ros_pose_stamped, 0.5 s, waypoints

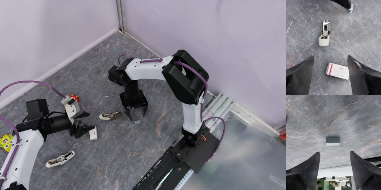R 244 -214 44, -21 10 -97, -50 -87 2, 53. L 344 -46 107, -28 -87 -41, -95 31 0, 58. Camera -1 8 805, 34 -36 -87, -72 -70 1
right_pose: {position: {x: 0.2441, y: -0.2140, z: 0.0444}, orientation: {x: -0.959, y: 0.258, z: 0.115, w: 0.020}}
right_gripper: {position: 0.0534}
left_pose: {position: {x: 0.3441, y: -0.0458, z: 0.1066}, orientation: {x: 0.493, y: -0.678, z: 0.322, w: 0.439}}
left_gripper: {position: 0.0576}

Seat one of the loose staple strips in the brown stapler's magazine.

right_pose: {position: {x: 0.2437, y: -0.2103, z: 0.0186}, orientation: {x: -0.953, y: 0.274, z: 0.125, w: 0.039}}
right_gripper: {position: 0.0542}
left_pose: {position: {x: 0.3435, y: -0.0461, z: 0.1046}, orientation: {x: 0.495, y: -0.677, z: 0.320, w: 0.440}}
left_gripper: {position: 0.0580}
